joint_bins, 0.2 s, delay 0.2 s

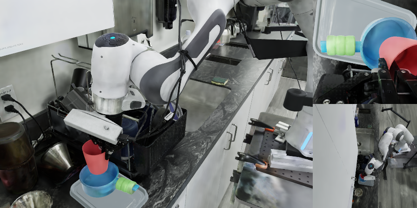R joints 24 40 21 -93 -27 134 144, 542 473 290, 15 1 -99, 99 7 15, 4. Camera 159 918 776, 39 -78 -49, -89 -45 1

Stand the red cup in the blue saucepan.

131 137 124 130 125 135 131 2
